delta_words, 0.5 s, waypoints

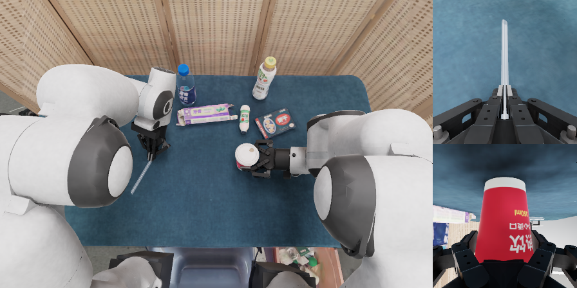R 112 793 267, -93 34 16, -17 -1 -98, 69. L -234 833 286, -25 78 -57, -91 2 42, 3. Camera 864, 1 93 37, 100 -1 0

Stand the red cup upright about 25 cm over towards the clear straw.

R left 12 up 31 near 1 tipaway 0 close 1 L left 51 up 93 away 28 tipaway 11 ccw 26 tipleft 5 close 3
